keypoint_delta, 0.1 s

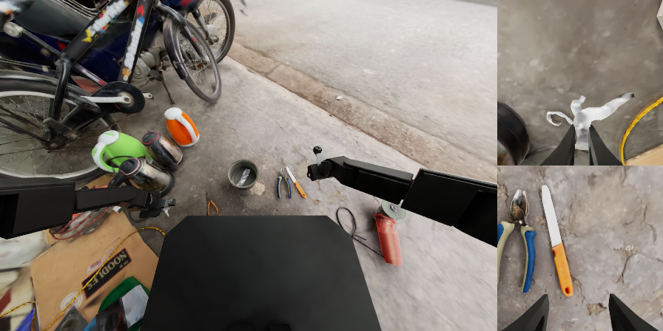R 305 602 290, -4 97 25, 98 -1 19, 50. L -422 676 143, -2 100 0, 11 0 -99, 11. Base. Camera 752, -1 87 49, 100 1 0

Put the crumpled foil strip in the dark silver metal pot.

R500500500496500499505500501 L520491507503500504503501495 B500500500
